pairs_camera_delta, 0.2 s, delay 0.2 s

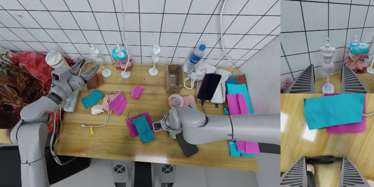R 154 190 753, 3 34 94, -26 -90 34, 103. L -262 -155 685, 36 -71 61, 93 34 -15, 78. Base. Camera 788, -3 -34 -94

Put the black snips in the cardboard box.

R: position x=+0 y=-2 z=-5 rotation rx=+0.2 ry=+0.0 rz=-0.2 grip=-7 | L: position x=+0 y=+0 z=+0 rotation rx=+0.0 ry=-0.1 rz=+0.0 grip=+2 | base forward=+0 left=+0 turn_left=+0.0
